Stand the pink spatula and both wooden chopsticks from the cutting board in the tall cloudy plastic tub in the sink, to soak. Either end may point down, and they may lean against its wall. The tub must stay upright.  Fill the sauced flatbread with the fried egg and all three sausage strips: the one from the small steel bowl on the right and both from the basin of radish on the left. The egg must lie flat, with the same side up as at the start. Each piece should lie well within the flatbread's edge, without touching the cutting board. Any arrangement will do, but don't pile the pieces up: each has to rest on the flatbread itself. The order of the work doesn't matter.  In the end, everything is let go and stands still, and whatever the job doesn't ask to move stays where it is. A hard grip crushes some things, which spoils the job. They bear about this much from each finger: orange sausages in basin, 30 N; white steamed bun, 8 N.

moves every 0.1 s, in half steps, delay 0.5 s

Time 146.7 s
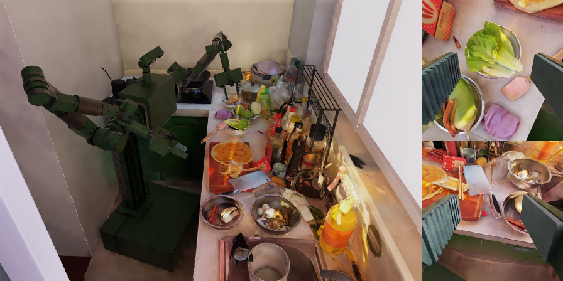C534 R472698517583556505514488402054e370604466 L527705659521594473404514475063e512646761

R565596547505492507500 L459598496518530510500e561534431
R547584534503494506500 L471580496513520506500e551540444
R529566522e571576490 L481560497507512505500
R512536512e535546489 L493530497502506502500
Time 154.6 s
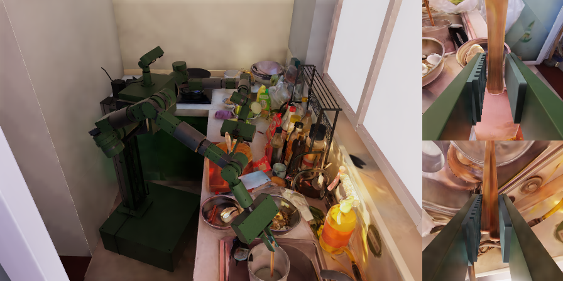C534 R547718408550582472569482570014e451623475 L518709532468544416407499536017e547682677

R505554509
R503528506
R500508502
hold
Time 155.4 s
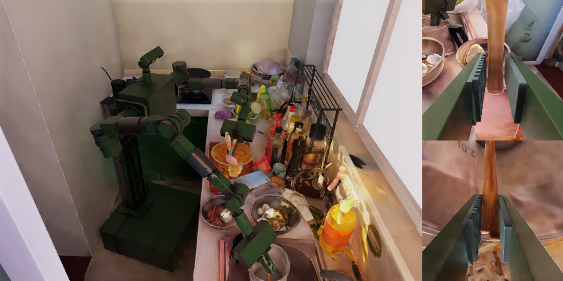C534 R550749412548584474569482570014e461638473 L518709532468544416407499536017e547682677

hold
R495470497500498500500
R493444493
R489410492502496498500
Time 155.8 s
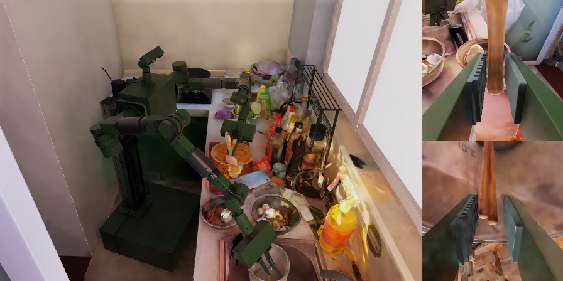C534 R550749412548584474569482570030e461638473 L518709532468544416407499536017e547682677

R481388495503494495500
R470384516503494493500
R462388542503492493500
R453408565503490493504
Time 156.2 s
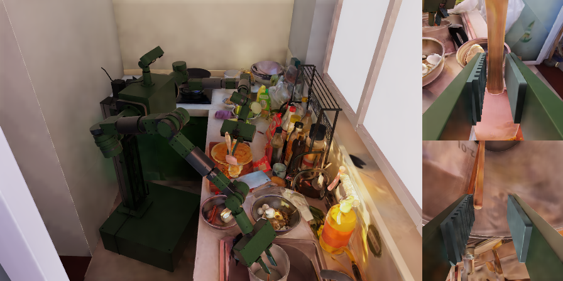C534 R549745412548584475569482570030e459635473 L518709532468544416407499536017e547682677

R451416580503490492500
R450424588503492492500
R450426590501492492500e423428554
R447430593501490494506
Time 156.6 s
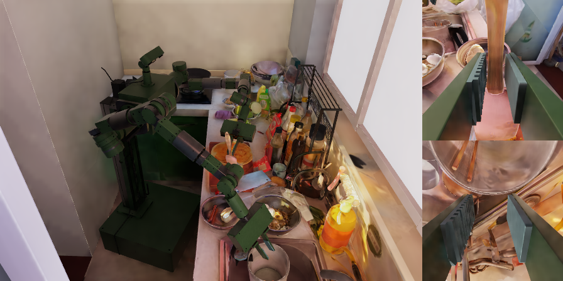C534 R544723413552583478565478572030e447621473 L518709532468544416407499536017e547682677

R446430591503490493506
R446432591503490493500
R448430590503490492500
R447430593503490492505
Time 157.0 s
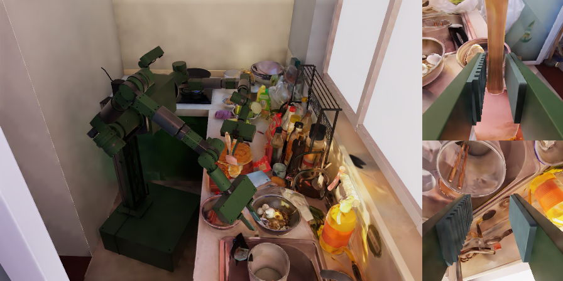C534 R533707431557581484559474576034e430604480 L518709532468544416407499536017e547682677

R447432593503492493505
R449432592503492493500
R447432593501490494500
R449434592501490492505
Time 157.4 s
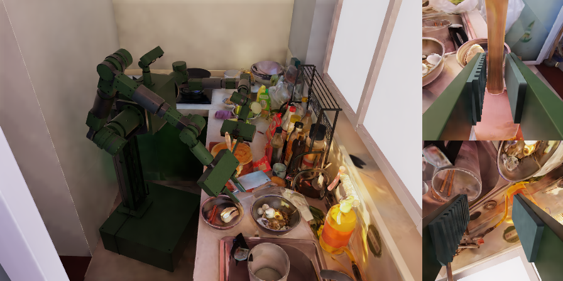C534 R521693451561578490552469579039e412592490 L518709532468544416407499536017e547682677

R451436596503490492505
R464444604503490493500
R476452613503490493500e443502567
R500472615501492494500e475500568
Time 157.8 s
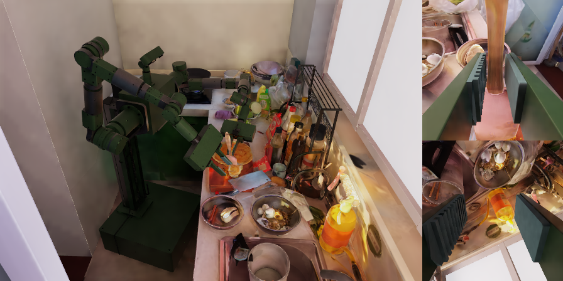C534 R508677474566575497544465582044e389586503 L518709532468544416407499536017e547682677

R522490614501492494500
R531504589501494496500
R533510560
R519508532
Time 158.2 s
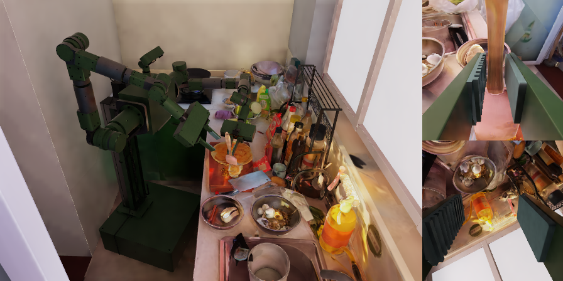C534 R500665497570571504536460584049e375584514 L518709532468544416407499536017e547682677

R505502507
R500500500
hold
hold
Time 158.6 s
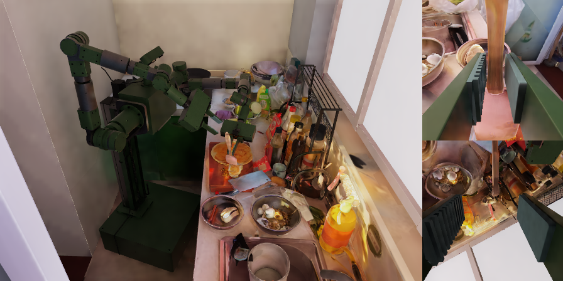C534 R505665516572569507532458585049e374584524 L518709532468544416407499536017e547682677

R512514500
R524530501
R532540499
R535544501
R533544501500498500493
R528540500500498500493
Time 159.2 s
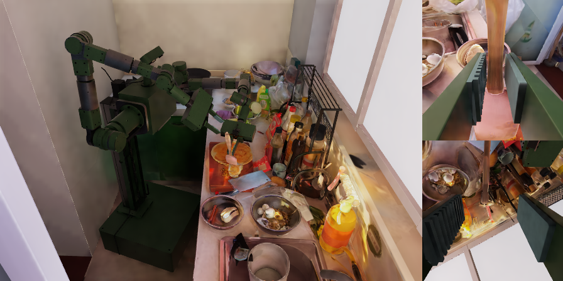C534 R506666517572569507532458585049e378584526 L518709532468544416407499536017e547682677

R516522500500500500460
R504508501500500502460
R500502502500500500474
R500500500500498500491
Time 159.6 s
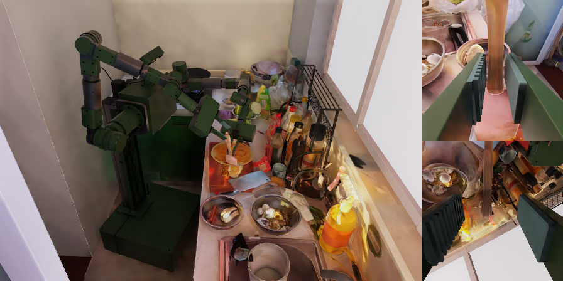C534 R514673517572569507532458585047e387584524 L518709532468544416407499536017e547682677

R500500500498498500491
R500500500498500500491
hold
hold
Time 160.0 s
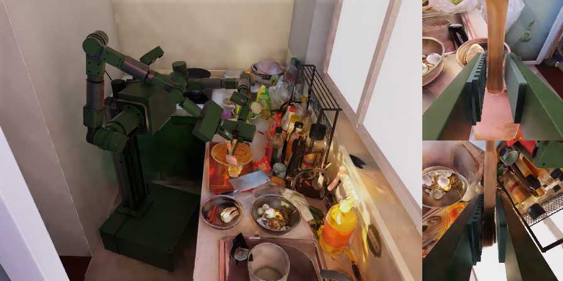C534 R516678517572569508532457584010e393584522 L518709532468544416407499535017e547682677

hold
L500498500500500500529
L500498500500500500529
L500500502500500500519
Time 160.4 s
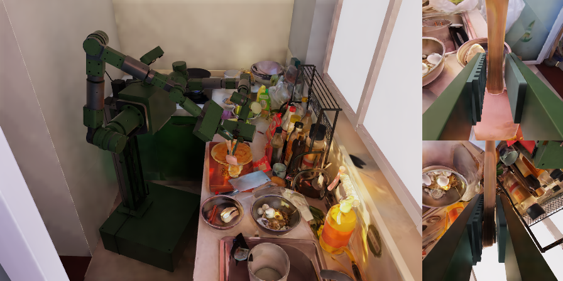C534 R517678518572569508532458585010e393584523 L518710532468544416406500535017e547682677

hold
R496490474500502500491 L509490523508498497510
R493480449498504502491 L517480546516498496510
R496470418497508505491 L518490554531496491513
R501462397495512505491 L516506554547492487510
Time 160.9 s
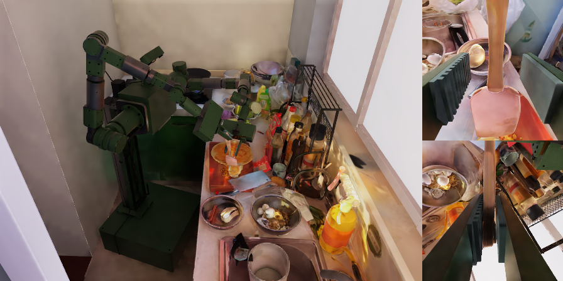C534 R517678518572569508531458585010e393584522 L518709532468544416406500535045e547680678

R514462389495514505491 L512512543550492485508
R528462389495514507491 L507520535550492485505
R539468389495514507491 L503526532550492485508
R545470390493516507491 L503524534552494484506
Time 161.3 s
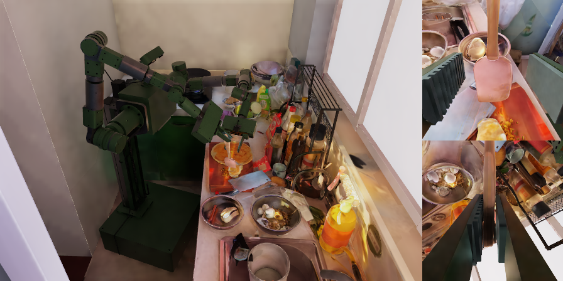C534 R515676510570571505534460585010e392584520 L521708539470552420406498534059e546674679

R543482391493516507491e570512480 L503528534553494486507
R541490389495514507491 L502530530553492486505
R538500385497512507491 L502554528551492487506
R536506384495512507491 L497572525547494487500
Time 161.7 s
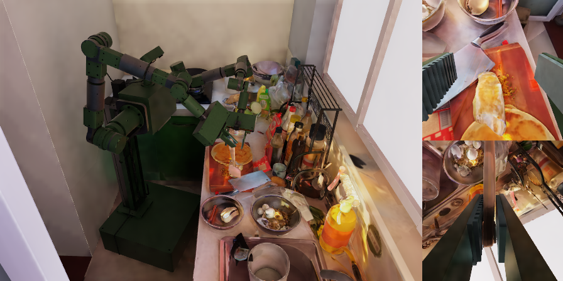C534 R520666486568573495544465583010e396584516 L523712548482581444404496527073e540653672

R534514384495512507491 L498570514533496491500
R534516384497510505491 L497564505518498495500
R532522382497510505491 L498536502508500499500
R530526383497512507491e569548444 L500508502
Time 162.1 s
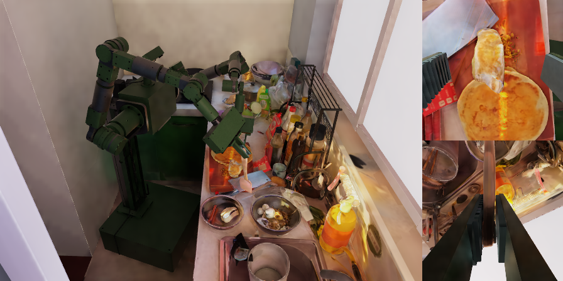C534 R529662462563576484554471579010e410587510 L525719555494598480402498520083e530643654

R528526387497510507491
R526530387497510505491 Le507510503
R519528410497508505491 Le507510503
R516520431499506504491
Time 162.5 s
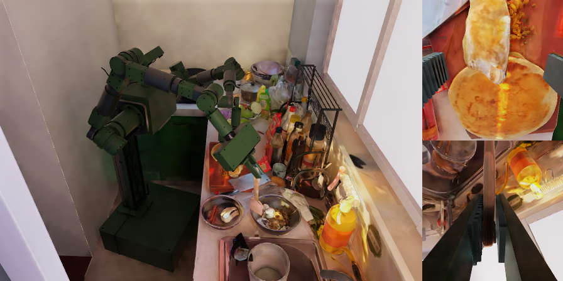C534 R537664433559577476563476574010e425595496 L524734558499600501401499516086e523646640

R507512467
R501506492
hold
hold
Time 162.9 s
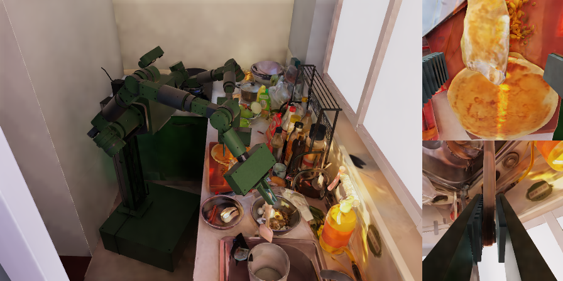C534 R542668412554578470568480570010e436604486 L524733558499600501401499517086e523648640

hold
hold
L506520497
L512540496500502500500
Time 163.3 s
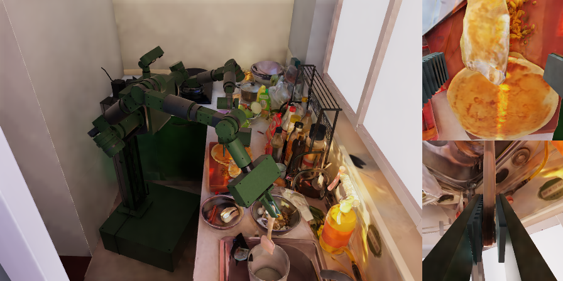C534 R544671406552580469570482569010e441609481 L524733558499600501401499517086e523648640

L514552498
L516558498500504500500
L510548499
L502538500
L500532500
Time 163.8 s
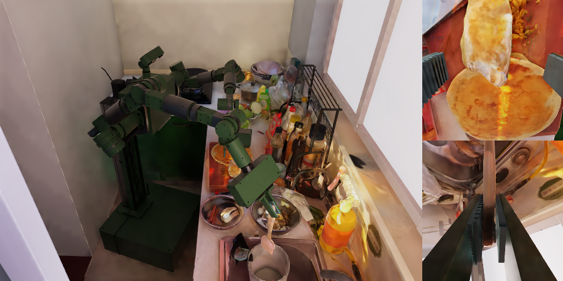C534 R544671406552580469570482569010e441609481 L525736558499600502401499517086e524650639

L500528500
L500514500500500500474
L498504500500500500474
L500502500500500500489e505512503
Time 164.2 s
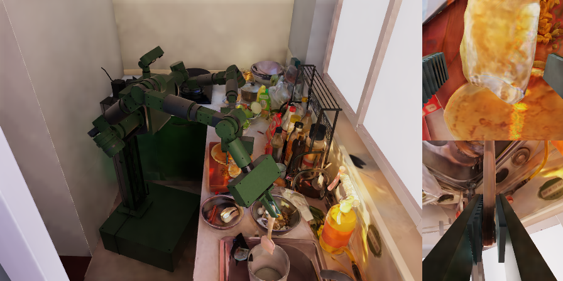C534 R544671406552580469570482569010e441609481 L528746558499600501402499519086e526656638

L500500498500500500491e505512503
L500502498500500500491
L500502500500500500491
hold
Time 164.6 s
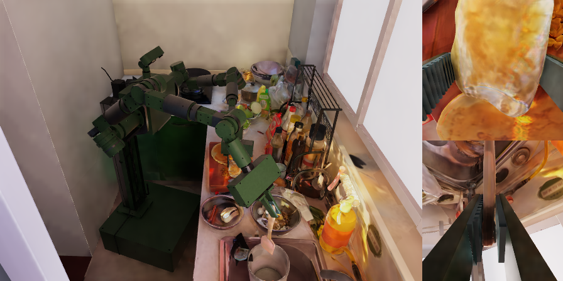C534 R544671406552580469570482569010e441609481 L528751558499600501402499519071e526658638

hold
R505526505 L498494500
R510556511 L500488500
R514588514 L500486498
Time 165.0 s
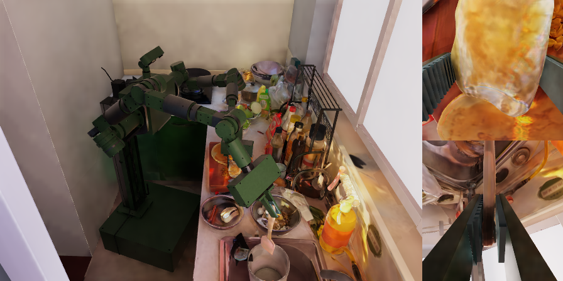C534 R544671406552580469570482569010e441609481 L528751558500600502402499520070e527660638

R517610518503500504491 L498486498
R517618520 L500484500
R519620519 L500486500
R517618520 L500486500
R517616518502498502491 L500484500
R515616518 L500478516
